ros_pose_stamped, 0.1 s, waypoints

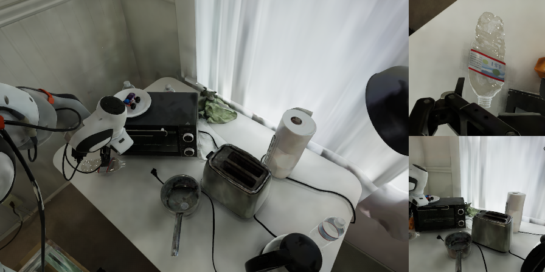R 421 276 143, -10 41 -91, 74 63 21, 88. Camera 178 -328 913, 53 31 -79, 51 -86 0
pose: {position: {x: 0.4210, y: 0.2755, z: 0.1429}, orientation: {x: -0.390, y: -0.895, z: -0.174, w: 0.130}}
gripper: {position: 0.0882}

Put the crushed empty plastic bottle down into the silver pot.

pose: {position: {x: 0.4112, y: 0.2719, z: 0.1264}, orientation: {x: -0.421, y: -0.881, z: -0.176, w: 0.124}}
